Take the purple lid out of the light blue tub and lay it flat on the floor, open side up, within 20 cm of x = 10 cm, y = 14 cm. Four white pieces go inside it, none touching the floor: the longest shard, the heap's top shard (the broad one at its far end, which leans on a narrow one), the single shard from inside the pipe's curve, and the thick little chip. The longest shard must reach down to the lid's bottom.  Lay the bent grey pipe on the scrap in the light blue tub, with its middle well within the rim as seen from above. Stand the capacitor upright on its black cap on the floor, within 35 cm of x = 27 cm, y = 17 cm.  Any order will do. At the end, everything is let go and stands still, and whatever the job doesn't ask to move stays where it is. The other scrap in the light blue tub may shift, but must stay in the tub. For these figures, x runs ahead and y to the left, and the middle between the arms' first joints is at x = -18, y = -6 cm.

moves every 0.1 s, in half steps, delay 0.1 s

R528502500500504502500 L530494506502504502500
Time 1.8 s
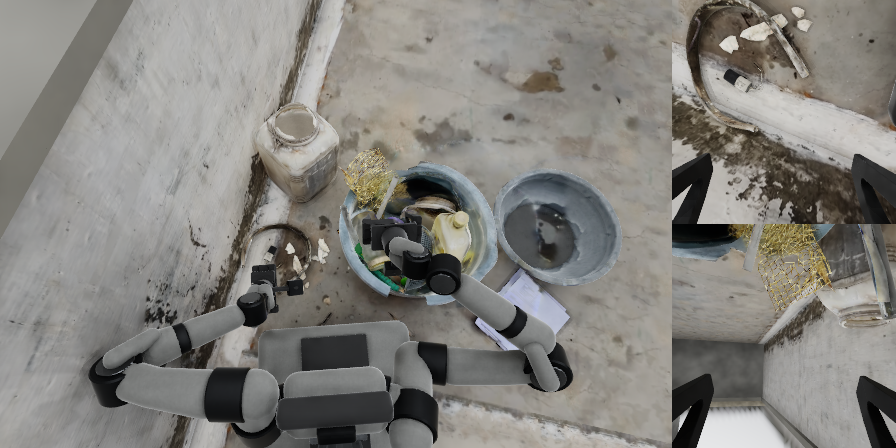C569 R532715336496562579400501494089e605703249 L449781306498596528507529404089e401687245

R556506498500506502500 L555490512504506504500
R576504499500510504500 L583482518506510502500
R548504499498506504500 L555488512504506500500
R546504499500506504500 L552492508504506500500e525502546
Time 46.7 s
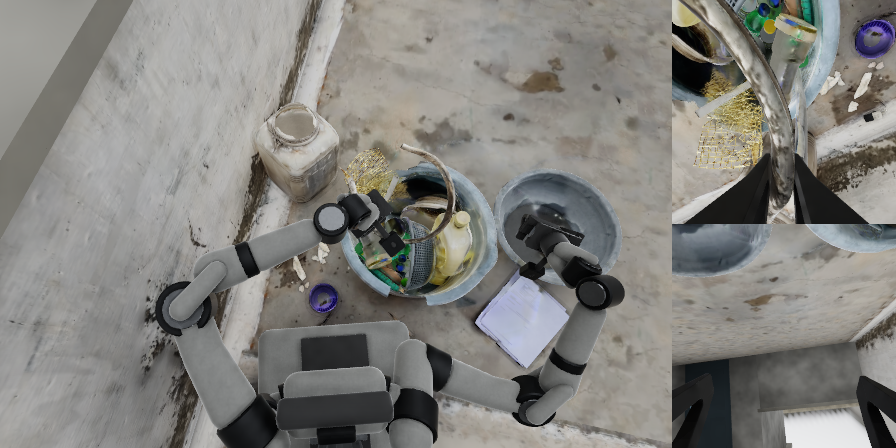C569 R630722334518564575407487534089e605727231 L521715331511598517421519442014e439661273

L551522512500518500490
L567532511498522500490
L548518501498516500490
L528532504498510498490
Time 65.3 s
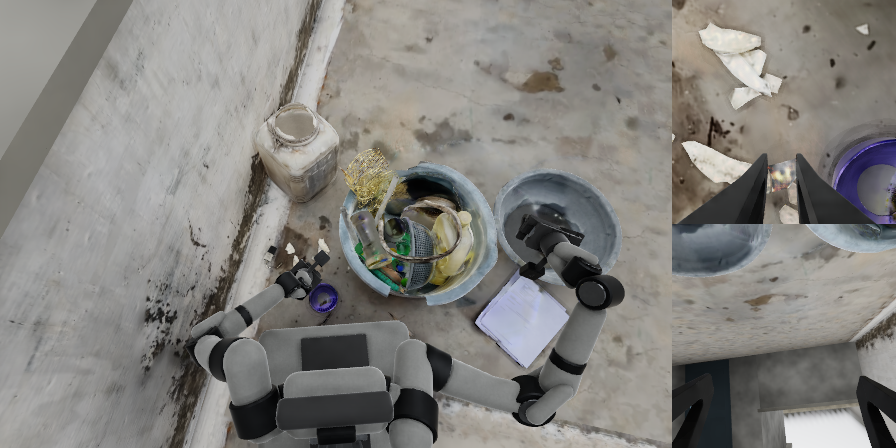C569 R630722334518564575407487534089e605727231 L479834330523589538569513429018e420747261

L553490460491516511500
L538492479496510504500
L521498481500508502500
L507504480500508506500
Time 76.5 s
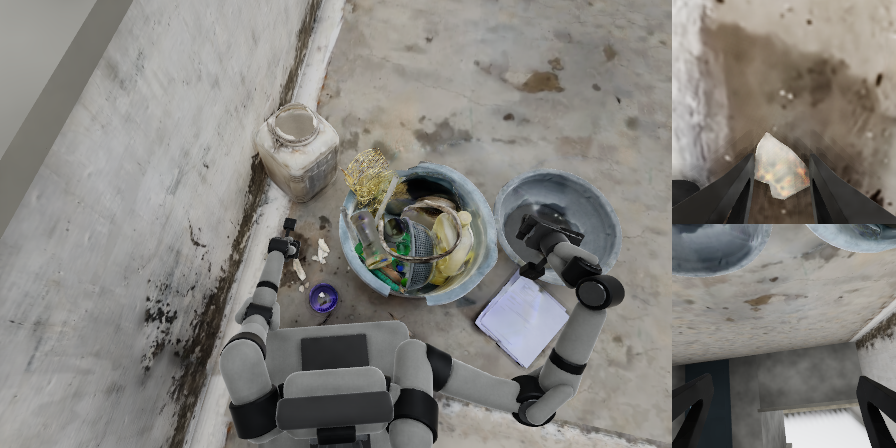C569 R630722334518564575407487534089e605727231 L455850358506595530598500480035e448754277

L500486498
L496470496
L495464488
L495480490
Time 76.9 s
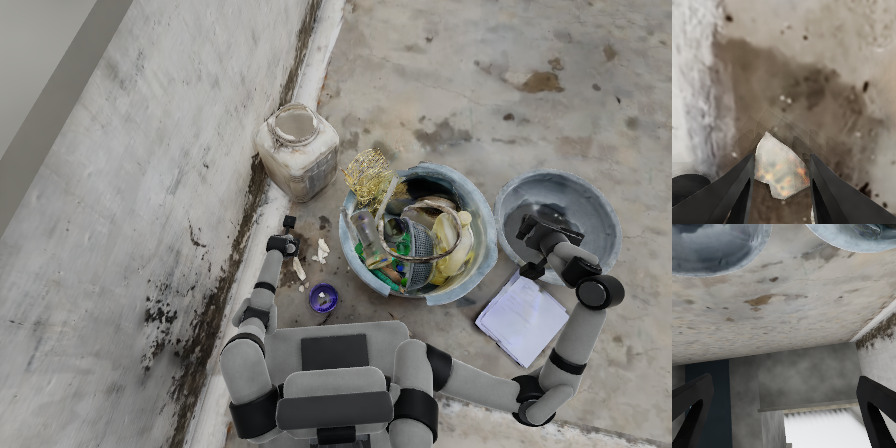C569 R630722334518564575407487534089e605727231 L455845359506595531598500480035e445755275

L495500492
L501506492
L501506492
L500504494
L500504494
L498504494
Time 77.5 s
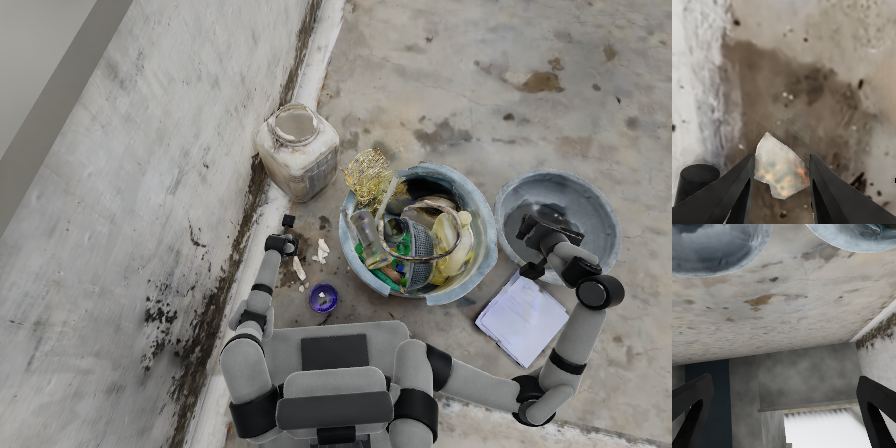C569 R630722334518564575407487534089e605727231 L455843359506595532598501480035e443756273

L498502496
hold
hold
hold
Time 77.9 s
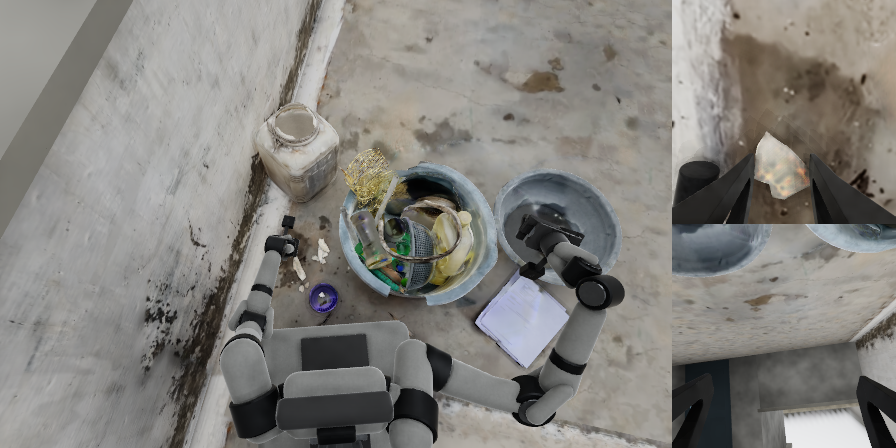C569 R630722334518564575407487534089e605727231 L454843358506595531598501480035e442757272

L515468479500508500500
L527436458500516500500
L536454448502524500500
L530488442500526502500
L534508436496524502500
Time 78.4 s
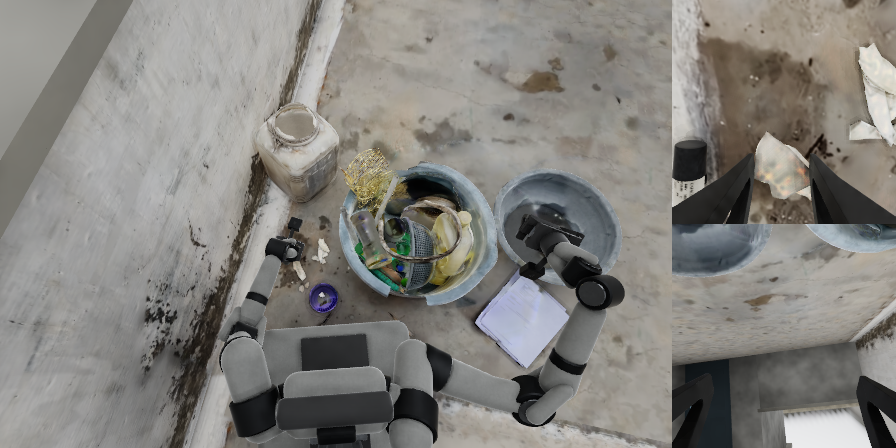C569 R630722334518564575407487534089e605727231 L461834351509595531594502467035e436759265

L538502440498524500500
L544494447500528498500
L541492451500526498500
L540494449500524500500
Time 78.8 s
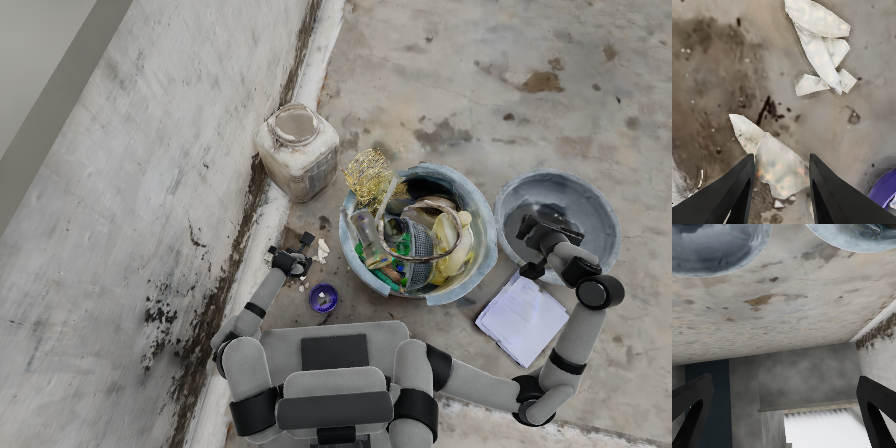C569 R630722334518564575407487534089e605727231 L469834339514595528587502450035e430760259

L542494447500526500500
L542496447500526498500
L539496451500526498500
L539492453502526500500
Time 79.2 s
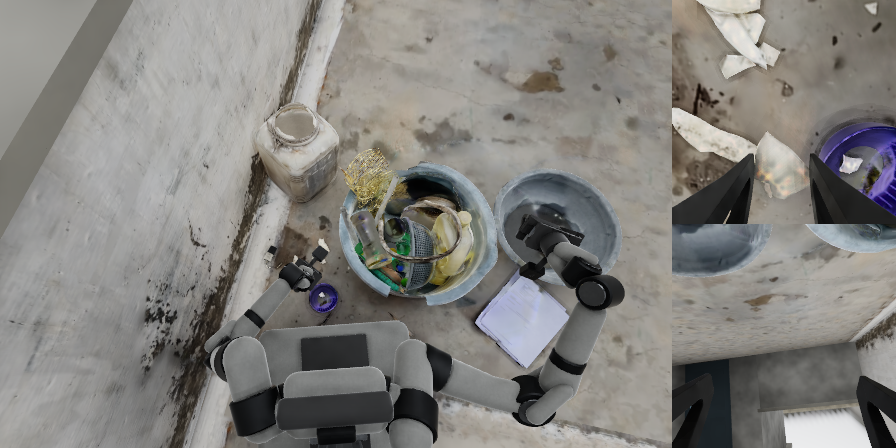C569 R630722334518564575407487534089e605727231 L479834327519596523576500436035e426759256

L543490457502526500500
L525490484504516498500
L517498491504510498500
L517504485502510500500
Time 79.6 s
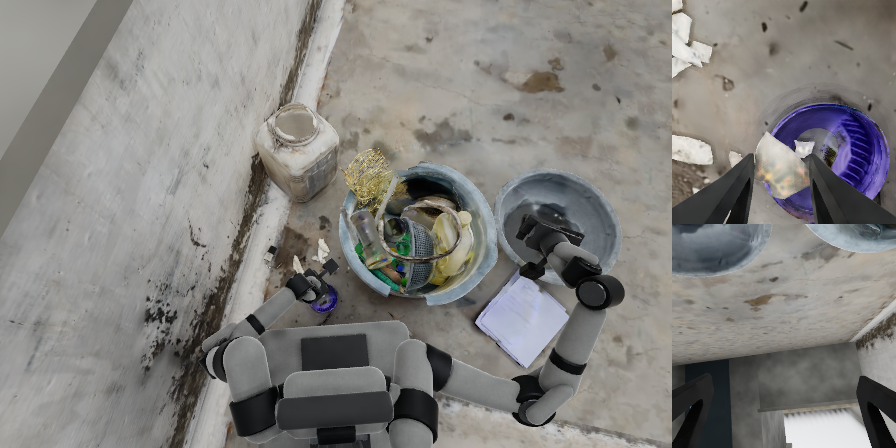C569 R630722334518564575407487534089e605727231 L485834318521596520567501425035e424757254

L526506478500510498500
L523504486502508498500
L519502491502506498500
L517502491502506498500
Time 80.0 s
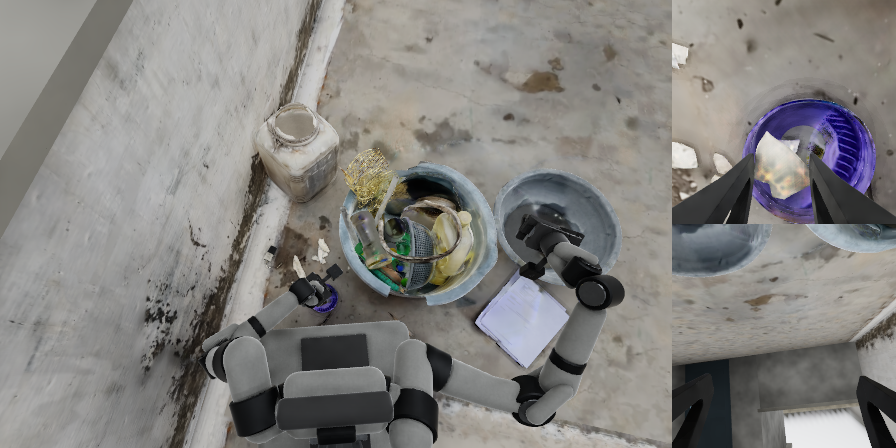C569 R630722334518564575407487534089e605727231 L488836314521596519562501422035e424757254

L514500495502506496500
L514500495502504496500
L514502495502504498500
L512502495
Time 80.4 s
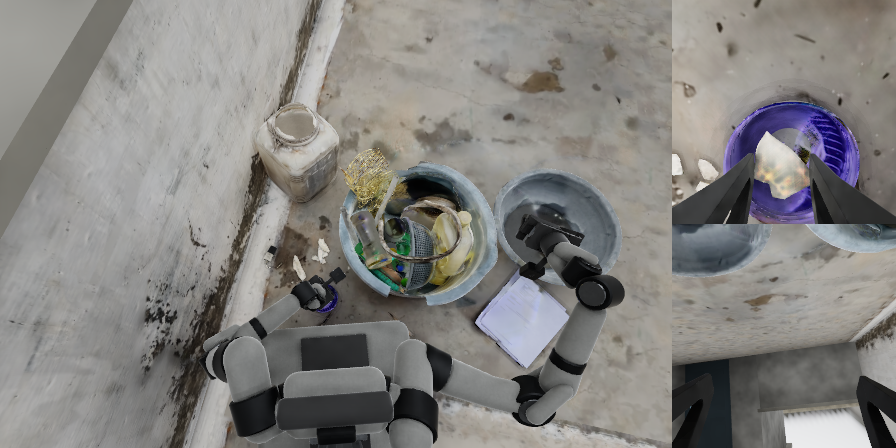C569 R630722334518564575407487534089e605727231 L490836312523596518560501420035e425757254

L512502495502504498500
L508498501
L506498504
L504496506
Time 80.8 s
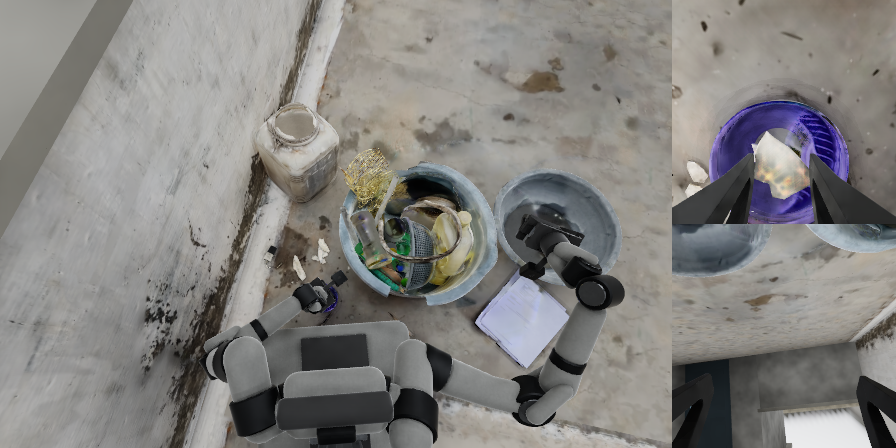C569 R630722334518564575407487534089e605727231 L491837310523596518559501419035e425758254

L503496508
L506496506
L506496506
L502498504
L502498504
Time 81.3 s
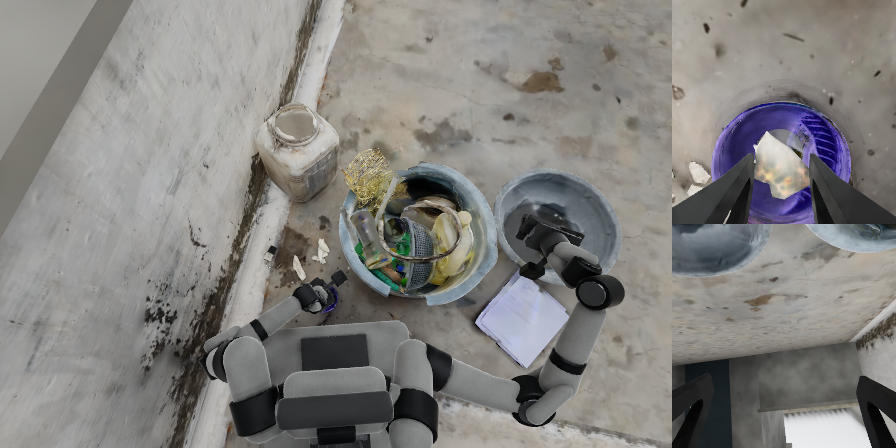C569 R630722334518564575407487534089e605727231 L491837311523596518559501419035e425758254

hold
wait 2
L504514500
L504526500
L504526494
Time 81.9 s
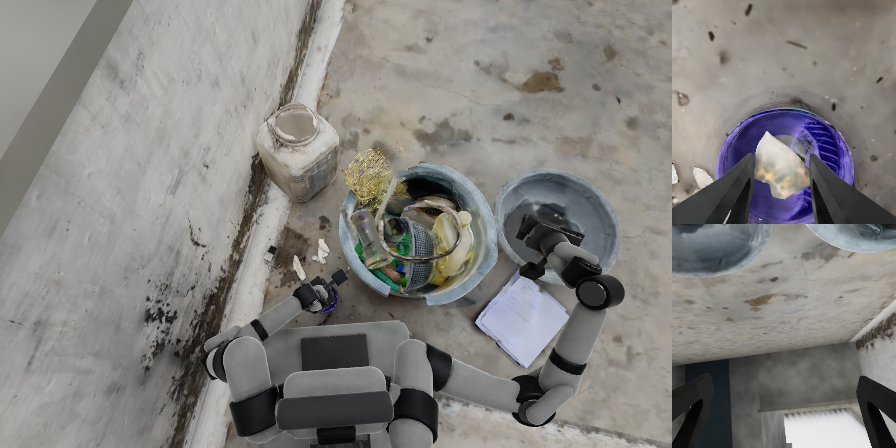C569 R630722334518564575407487534089e605727231 L492838312524595520558502419035e425758254

L503526490
L505522492
L503522492
L503520492
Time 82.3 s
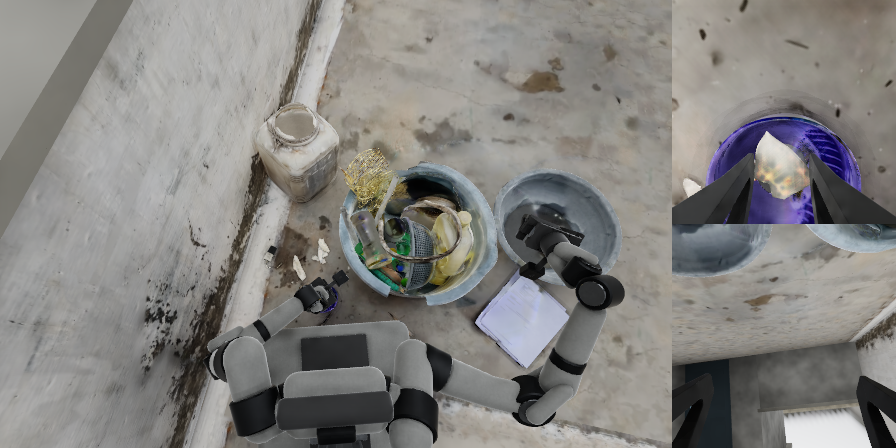C569 R630722334518564575407487534089e605727231 L492841312524595520559502419035e427759254

L503520492
L503518492
L501518492
L501516492
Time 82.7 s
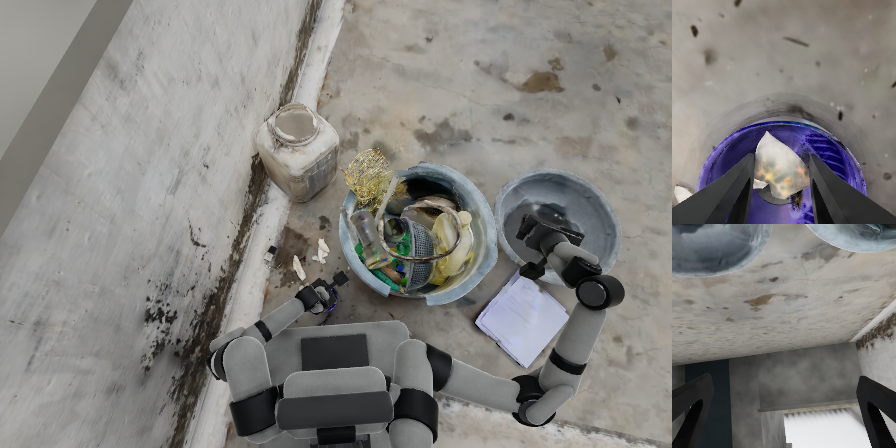C569 R630722334518564575407487534089e605727231 L493844312524595520559502419035e428760254

L500510494496500500514
L500506494496500500511
L500506494498500500506
L498506494
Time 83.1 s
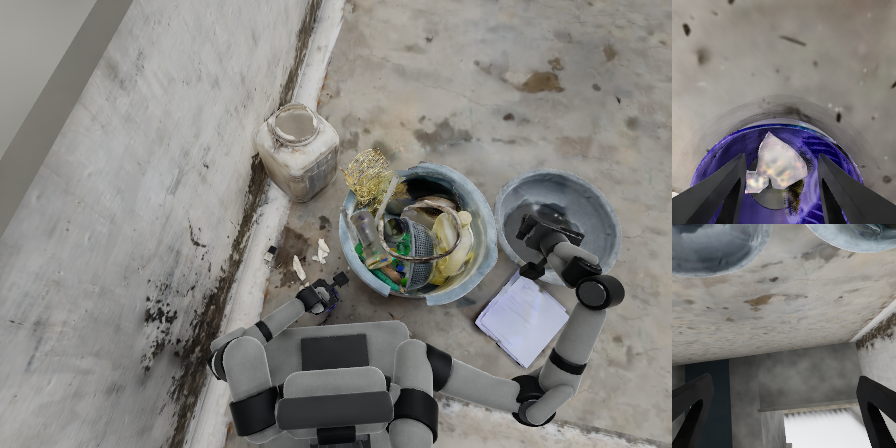C569 R630722334518564575407487534089e605727231 L493845311524595519558502419046e428760254

L498506496
L498504496
L500502496
hold
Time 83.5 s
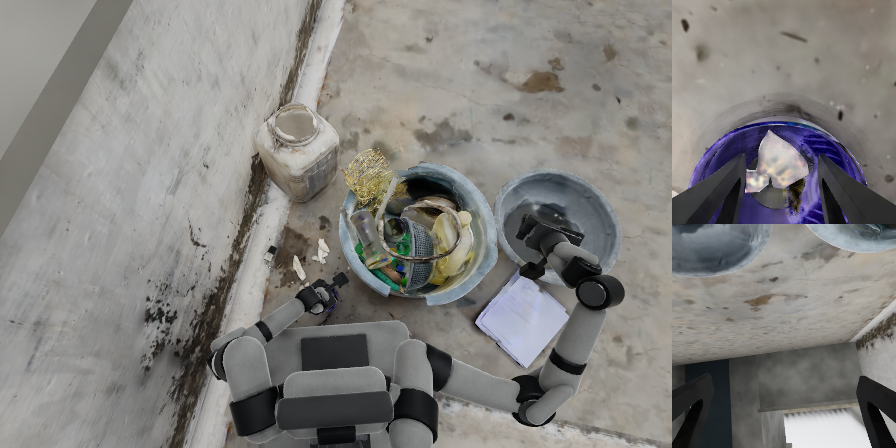C569 R630722334518564575407487534089e605727231 L493846311524595519559501419046e428760253

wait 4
L492458501500496500500
L484416503502492498500
L472428528508480497500
L457466549512466497500
L457498541508462497500
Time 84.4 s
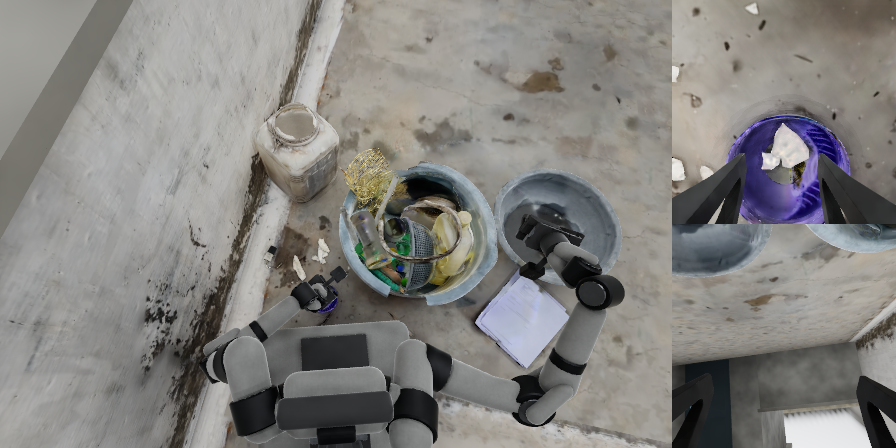C569 R630722334518564575407487534089e605727231 L491834315525594525566502425046e425760251

L472504532507464492500
L475500544511464493500e537542456
L478496551513464491500e549544459
L485498547511464491500
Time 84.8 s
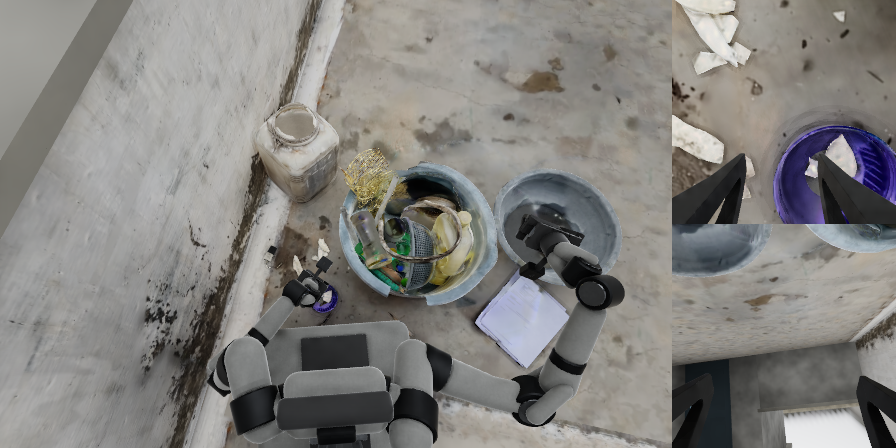C569 R630722334518564575407487534089e605727231 L483835323521591535583502444046e429766244

L481498549511464491500
L480496563513462493500
L478502565510462495500e581532493
L489502567509464493500e596528505
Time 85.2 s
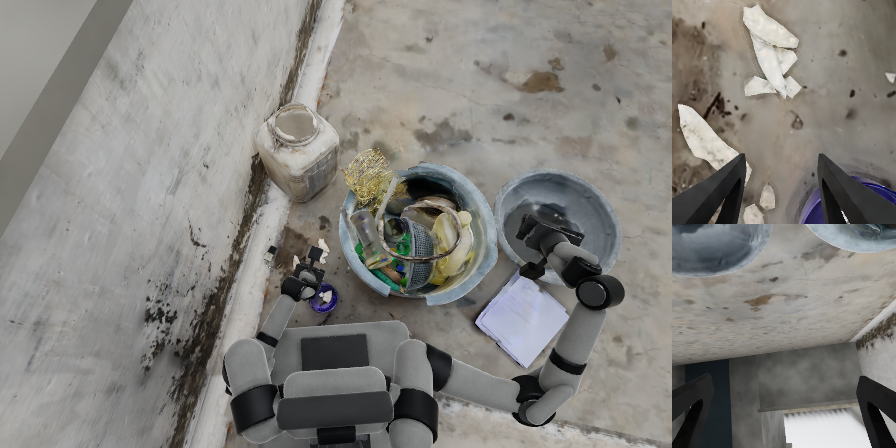C569 R630722334518564575407487534089e605727231 L479834334516587547594501467046e440772240

L501504570509464489500
L503500546507478492500
L499496550506480496500
L498500564506476498500e574496539
